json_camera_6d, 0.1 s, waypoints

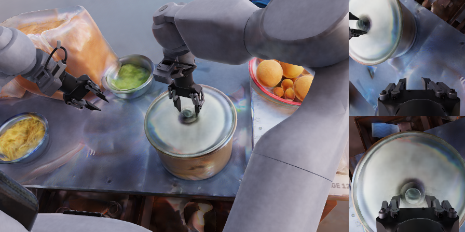R 43 -12 841, 13 63 77, -89 -26 37, 55. L -213 -33 833, 45 36 82, -71 70 8, 34. Camera 856, -15 -60 -78
{"right": {"position": [0.043, -0.012, 0.841], "rotation": [-0.426, 0.735, -0.527, -0.894, -0.256, 0.367], "gripper": 0.055}, "left": {"position": [-0.213, -0.033, 0.833], "rotation": [0.539, 0.617, -0.573, -0.711, 0.698, 0.082], "gripper": 0.034}}

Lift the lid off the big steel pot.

{"right": {"position": [0.043, -0.012, 0.841], "rotation": [-0.416, 0.739, -0.530, -0.898, -0.242, 0.367], "gripper": 0.014}, "left": {"position": [-0.213, -0.033, 0.832], "rotation": [0.539, 0.617, -0.573, -0.711, 0.698, 0.083], "gripper": 0.034}}
